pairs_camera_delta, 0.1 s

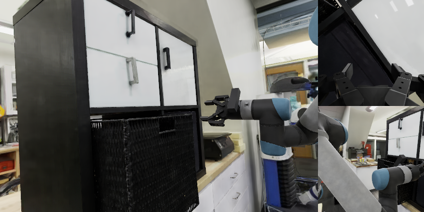R 199 20 825, -76 4 65, 34 -83 45, 69. Camera 370, -7 -100 4

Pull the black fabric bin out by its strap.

position x=-27 y=+39 z=+65 rotation rx=+19.9 ry=-5.5 rz=-18.1 grip=-10
